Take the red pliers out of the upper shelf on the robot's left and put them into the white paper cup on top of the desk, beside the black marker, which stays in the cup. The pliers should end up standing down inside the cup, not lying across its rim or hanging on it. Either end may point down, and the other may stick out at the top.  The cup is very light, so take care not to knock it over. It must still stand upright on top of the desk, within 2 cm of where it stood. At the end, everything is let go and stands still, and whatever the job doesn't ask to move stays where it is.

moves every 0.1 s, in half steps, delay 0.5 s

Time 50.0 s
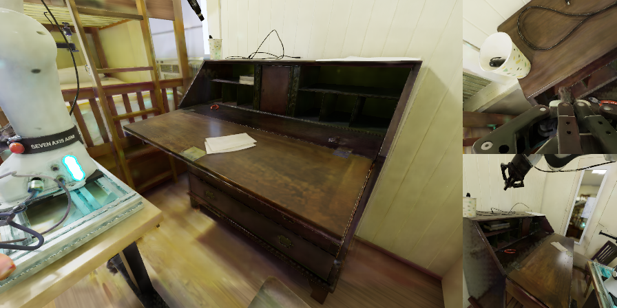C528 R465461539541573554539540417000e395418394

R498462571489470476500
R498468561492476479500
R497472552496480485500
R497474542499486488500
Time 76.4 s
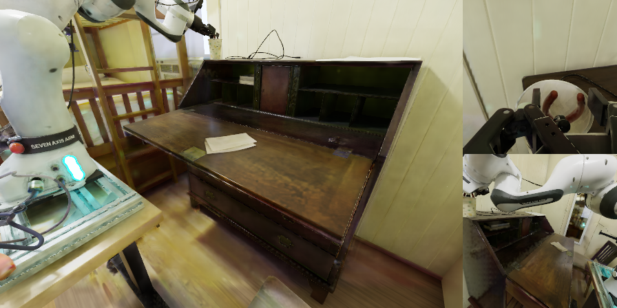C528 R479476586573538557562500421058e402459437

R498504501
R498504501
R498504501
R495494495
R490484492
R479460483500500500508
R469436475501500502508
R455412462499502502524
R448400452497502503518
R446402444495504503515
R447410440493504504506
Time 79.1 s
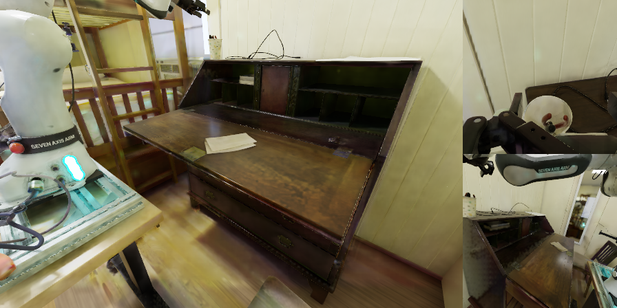C528 R468452578573539556562499421088e395441427

R503500503
R503500503
R503500503
R503500503
R503500503
R503500503
R503498503
R501498504
R502498506
R502498506
R501498504
R501498504
hold
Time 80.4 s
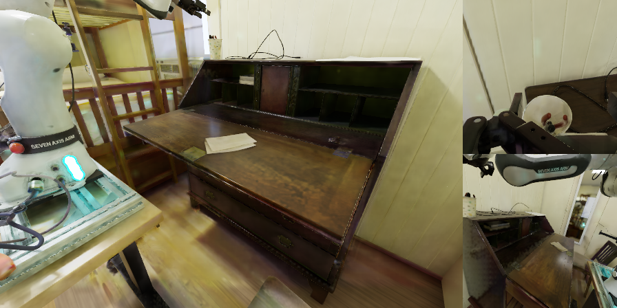C528 R468453578573539556561499421088e395442428

done
